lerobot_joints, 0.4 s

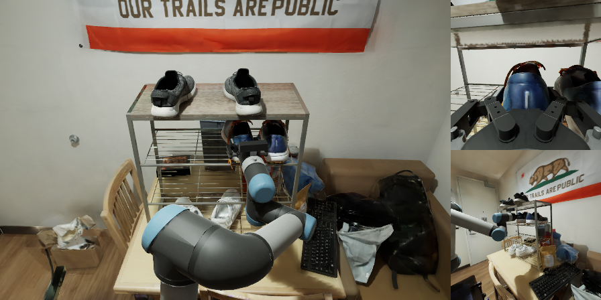R joints -214 -80 108 -207 -48 0, 669 -93 509, 99 14 0, 14 -99 -1, 77. Camera -298 -15 1090, 84 -1 -54, -1 -100 0
{"j1.pos": -214.2, "j2.pos": -79.8, "j3.pos": 107.5, "j4.pos": -207.4, "j5.pos": -48.0, "j6.pos": 0.3, "grip.pos": 91}

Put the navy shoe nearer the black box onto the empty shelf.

{"j1.pos": -214.7, "j2.pos": -80.9, "j3.pos": 107.8, "j4.pos": -207.0, "j5.pos": -47.4, "j6.pos": 0.3, "grip.pos": 45}
